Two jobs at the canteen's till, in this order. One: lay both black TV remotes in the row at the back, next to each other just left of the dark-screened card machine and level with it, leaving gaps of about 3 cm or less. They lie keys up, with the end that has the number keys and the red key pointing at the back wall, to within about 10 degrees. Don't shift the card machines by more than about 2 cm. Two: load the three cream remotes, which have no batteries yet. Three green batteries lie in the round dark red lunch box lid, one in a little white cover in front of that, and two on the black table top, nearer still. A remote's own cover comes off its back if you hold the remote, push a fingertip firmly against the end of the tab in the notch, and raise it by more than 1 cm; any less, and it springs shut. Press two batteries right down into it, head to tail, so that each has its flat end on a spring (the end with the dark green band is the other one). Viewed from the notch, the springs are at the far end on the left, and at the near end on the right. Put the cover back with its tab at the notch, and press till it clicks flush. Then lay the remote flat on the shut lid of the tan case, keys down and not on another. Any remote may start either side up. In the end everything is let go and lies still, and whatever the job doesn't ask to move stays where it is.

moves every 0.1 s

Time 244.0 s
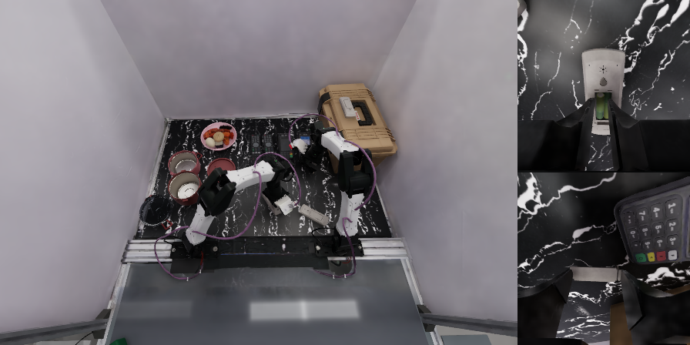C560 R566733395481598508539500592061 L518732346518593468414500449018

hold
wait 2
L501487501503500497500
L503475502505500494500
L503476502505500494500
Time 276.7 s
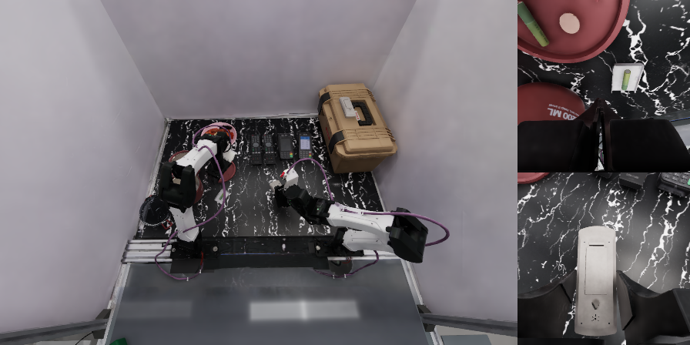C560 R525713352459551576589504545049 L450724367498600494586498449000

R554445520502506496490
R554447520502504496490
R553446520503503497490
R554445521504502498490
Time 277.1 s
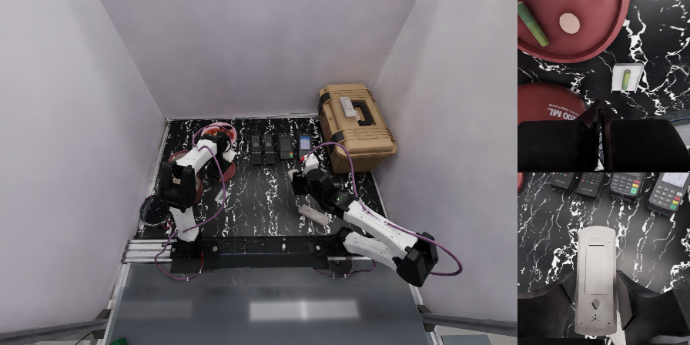C560 R543701359469554579594503535049 L450724367498600494586498449000

R553444521505501498490
R545449519505499498490
R537453516506497498490
R531457515507495498490
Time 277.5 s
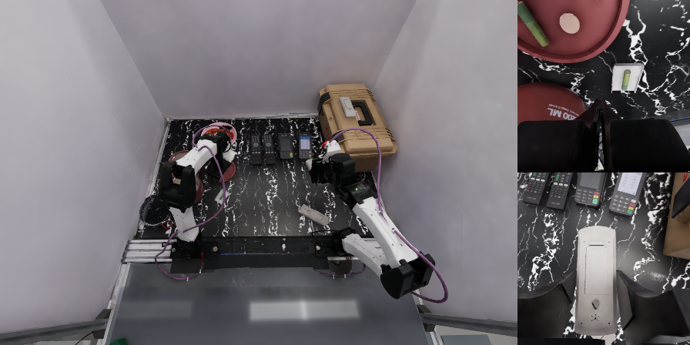C560 R559692365476555580596503527049 L450724367498600494586498449000

R519465511507494498490
R520465514508495498490
R522462516508496498490
R530457521509498498490
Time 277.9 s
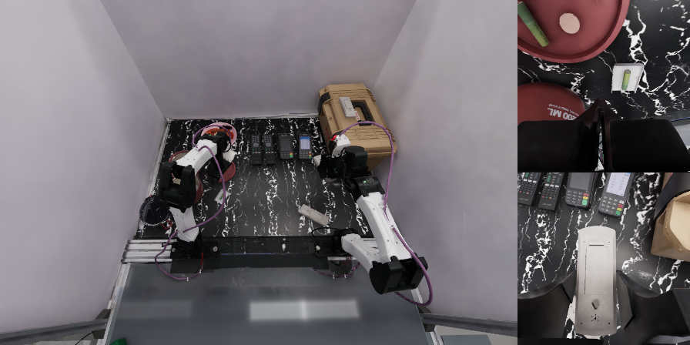C560 R566688368475557578596504527049 L450724367498600494586498449000

R525460518510499498490
R524461517510498497490
R525463517510497497490
R532460522510498497490
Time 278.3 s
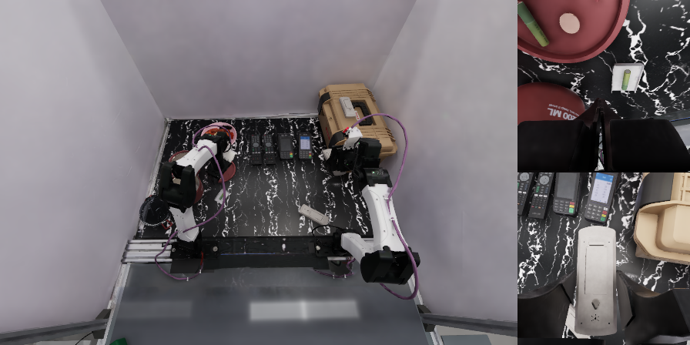C560 R578683374479557579597506522049 L450724367498600494586498449000

R528463520511499496490
R525464519510497496490
R525464520510497495490
R533461525510498495490
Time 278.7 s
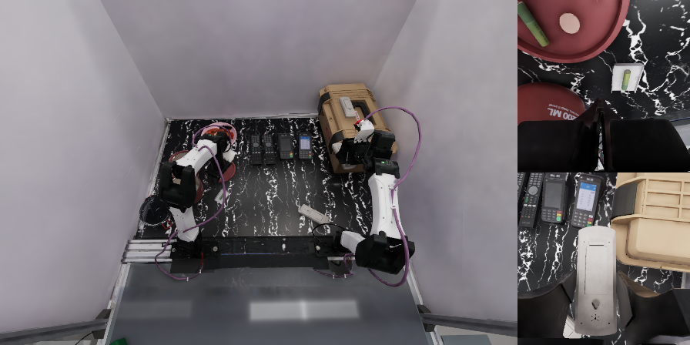C560 R585680378480557580598507520049 L450724367498600494586498449000

R529465520510499495490
R527468520510499495490
R527468520510498495490
R535466526510499494490
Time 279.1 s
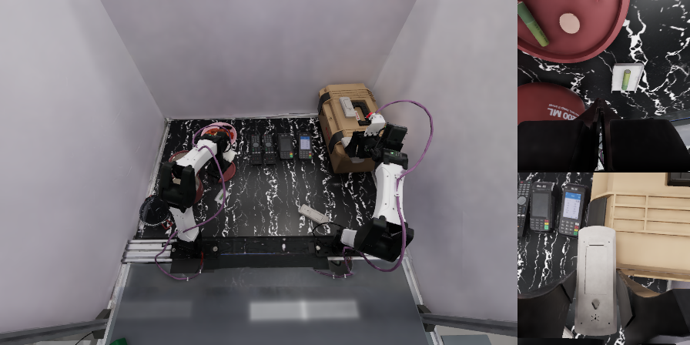C560 R596677385483556581598507516049 L450724367498600494586498449000

R530468522510499494490
R529471522510499493490
R528471522510499494490
R536469528511500493490
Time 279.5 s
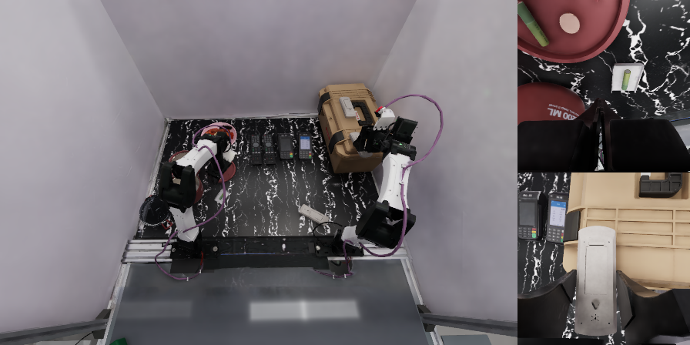C560 R604676390484556581599508514049 L450724367498600494586498449000

R530470523510500493490
R530473525510500493490
R531473527511500492490
R538472532512500492490
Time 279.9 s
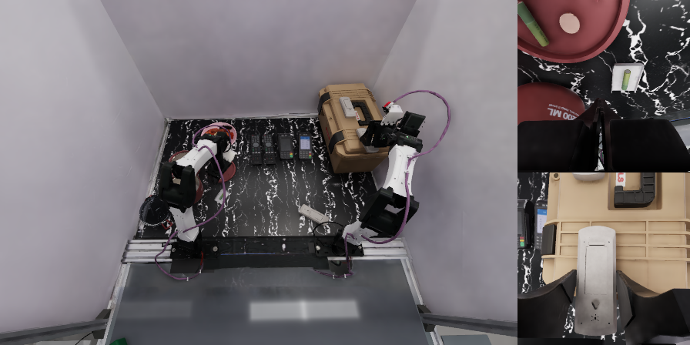C560 R613677396487557581599509510049 L450724367498600494586498449000

R532473527511500492490
R532476528511500492490
R528475528512500491490
R530476529512500491490
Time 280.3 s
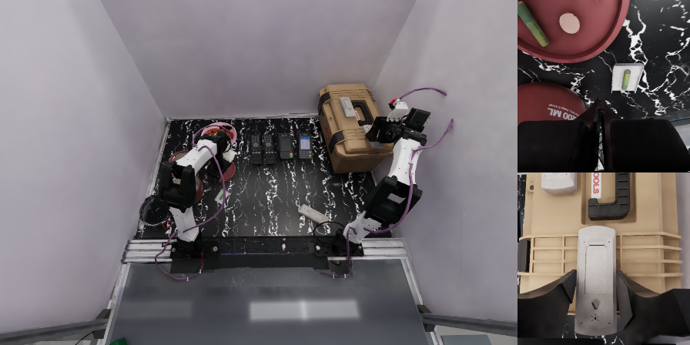C560 R622679404489556582599509507049 L450724367498600494586498449000

R530477527512501491490
R524477520510501492490
R516476513509500492490
R511476508508500493490
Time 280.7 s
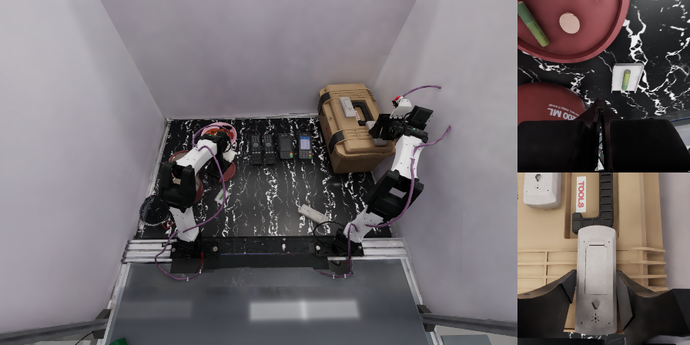C560 R627680409491554584600507506049 L450724367498600494586498449000

R509476506508500493490
R509476506508500493490
R509481506508500493490
R509486506508500493490
R509488506507500493490
